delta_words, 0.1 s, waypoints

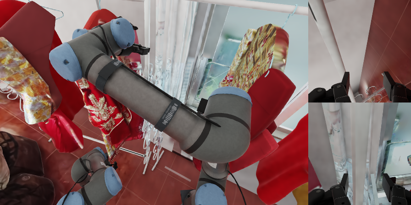R -49 318 648, 56 41 72, 79 0 -61, 53. L -479 1412 564, -35 40 85, -20 85 -49, 52. Camera 1960, 1 74 68, 100 -1 0

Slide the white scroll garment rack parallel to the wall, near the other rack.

R right 7 down 11 away 21 cw 5 open 1 L left 70 up 22 away 45 tipnear 4 cw 4 tipleft 2 open 1
